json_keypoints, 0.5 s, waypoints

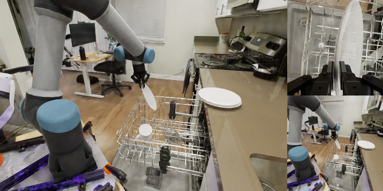R 523 274 -9, 14 -7 -99, 73 -67 15, 8. Camera -28 -493 375, 53 73 -44, 81 -59 0
{"arm": {"points": [506.1, 282.9, 109.7, 512.7, 283.4, -10.9, 533.0, 264.6, -6.7]}}

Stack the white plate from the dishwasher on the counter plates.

{"arm": {"points": [456.4, 306.3, 131.4, 521.9, 269.4, 37.4, 533.6, 260.5, 51.2]}}
